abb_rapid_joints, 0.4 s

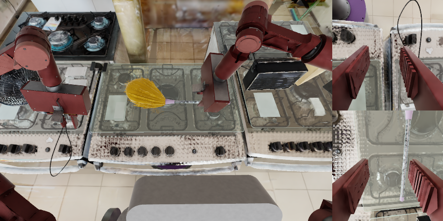R joints 48 74 -4 -86 114 86 -19, 433 -95 225, 14 14 -98, 99 -2 13, 41. L joints -50 46 6 -104 -130 116 115, 340 373 221, -31 15 -94, 5 99 14, 31. Camera 113 37 756, 46 0 -89, -1 -100 0
T_ROB_R: MoveAbsJ [47.8,73.7,-4.3,-86.4,114.2,86.0,-19.1], vmax, fine, tool0;
T_ROB_R: g_MoveTo 41.3;
T_ROB_L: MoveAbsJ [-50.3,46.4,6.1,-104.0,-130.2,116.1,115.3], vmax, fine, tool0;
T_ROB_L: g_MoveTo 31.4;

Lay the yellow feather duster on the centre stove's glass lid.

Stop;
